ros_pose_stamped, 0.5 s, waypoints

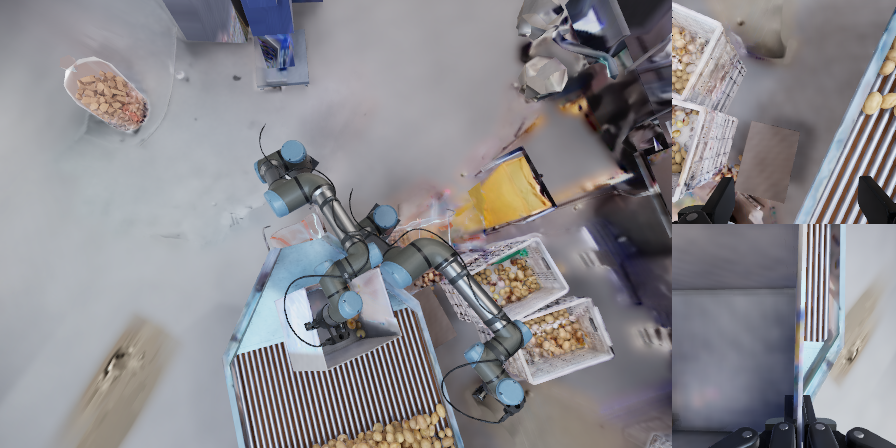R 565 287 465, 55 -14 -82, 67 -51 54, 7. L 346 958 383, 7 27 -96, 98 -20 1, 88. Camera 363 248 1761, -13 -9 -99, -59 81 0
right_pose: {position: {x: 0.5654, y: 0.2872, z: 0.4650}, orientation: {x: 0.842, y: 0.450, z: 0.221, w: 0.201}}
right_gripper: {position: 0.0066}
left_pose: {position: {x: 0.3463, y: 0.9579, z: 0.3831}, orientation: {x: -0.767, y: -0.626, z: -0.112, w: 0.083}}
left_gripper: {position: 0.0876}

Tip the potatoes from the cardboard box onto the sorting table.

right_pose: {position: {x: 0.5657, y: 0.2867, z: 0.4604}, orientation: {x: 0.842, y: 0.449, z: 0.219, w: 0.202}}
right_gripper: {position: 0.0000}
left_pose: {position: {x: 0.3463, y: 0.9580, z: 0.3830}, orientation: {x: -0.767, y: -0.626, z: -0.112, w: 0.082}}
